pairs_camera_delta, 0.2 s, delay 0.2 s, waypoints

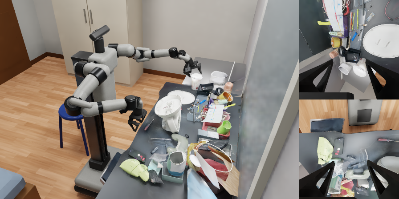R -70 155 1451, 0 85 53, 36 -49 80, 89. L 345 -191 1839, 48 77 42, -83 23 51, 89. Camera 1123, 0 -83 -56

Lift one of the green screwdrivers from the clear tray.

L: position x=+10 y=+100 z=-4 rotation rx=-1.0 ry=-6.2 rz=-0.5
